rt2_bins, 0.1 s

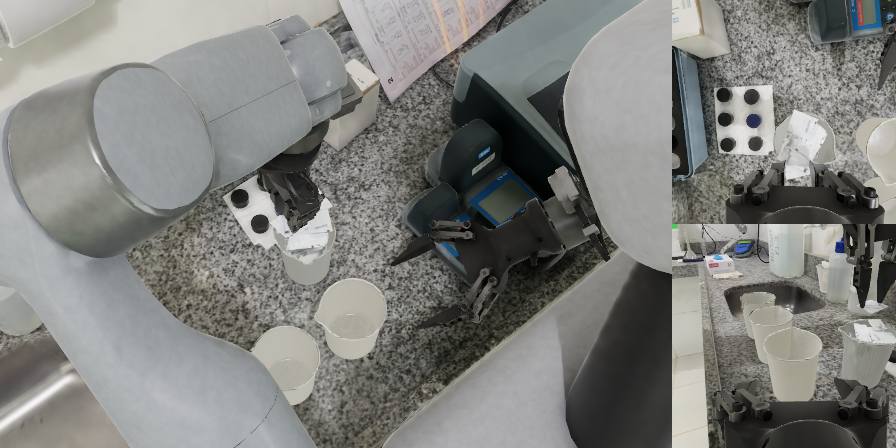R 269 -89 85, 31 84 -44, 94 -35 -1, 89. L 418 -23 135, 8 0 -100, -99 9 -8, 29. Camera -8 238 1016, 38 -30 -87, -62 -79 0

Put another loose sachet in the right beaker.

0 128 128 128 128 128 128 0 119 128 129 128 129 125 183
